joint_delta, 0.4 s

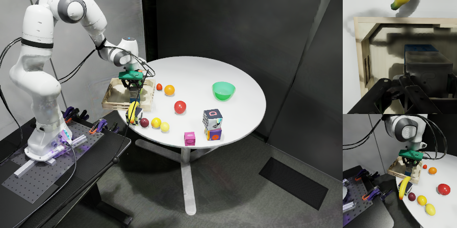R joints -8 25 -5 -131 4 155 -40, 510 -124 95, -1 -1 -100, -41 91 0, 48. Camera -551 -917 1039, 68 34 -65, 46 -89 1

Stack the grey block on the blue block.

R497500503499499502500523
